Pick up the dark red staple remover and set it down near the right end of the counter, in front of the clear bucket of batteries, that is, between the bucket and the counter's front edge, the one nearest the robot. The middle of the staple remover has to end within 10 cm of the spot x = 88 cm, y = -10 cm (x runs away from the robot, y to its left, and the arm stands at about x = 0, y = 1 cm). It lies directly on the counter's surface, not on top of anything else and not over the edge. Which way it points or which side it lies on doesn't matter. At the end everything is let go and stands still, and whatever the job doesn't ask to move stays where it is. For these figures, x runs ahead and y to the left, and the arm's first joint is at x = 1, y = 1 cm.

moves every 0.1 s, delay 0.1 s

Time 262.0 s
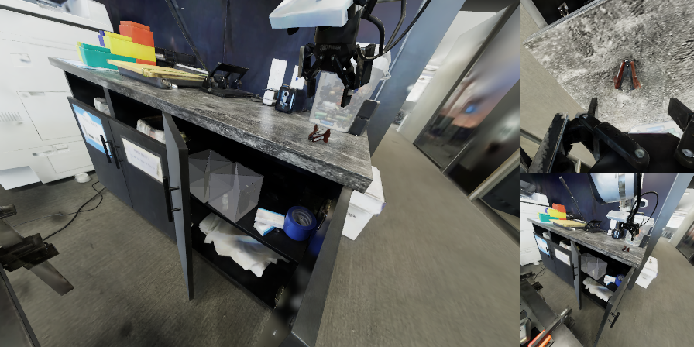C531 R542509352532591524438501579085e463417238

hold
hold
hold
hold
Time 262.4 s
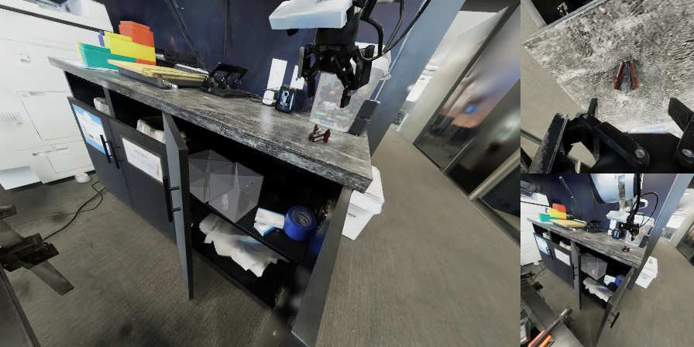C531 R542509353532591524438501579085e463418238

hold
hold
hold
hold
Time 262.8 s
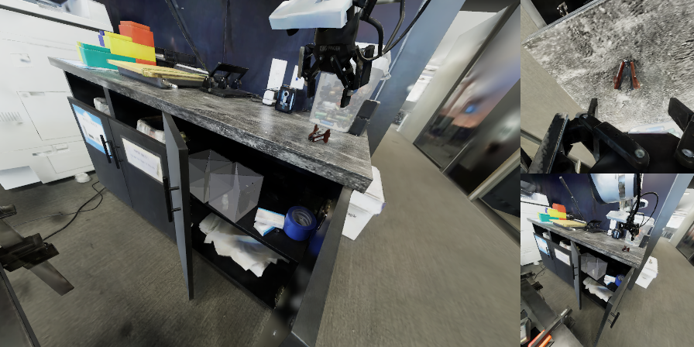C531 R542509353532591524438501579085e463418238

hold
hold
hold
hold
